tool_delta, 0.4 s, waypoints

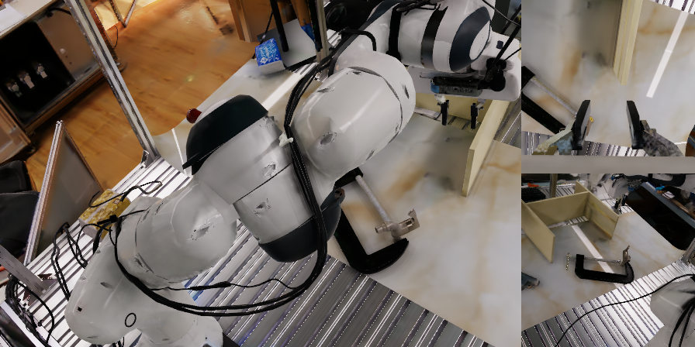R 255 743 723, 4 100 -2, 90 -5 -43, 43. Camera 992, -15 74 65, 98 20 0

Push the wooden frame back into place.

R529526563504499511501
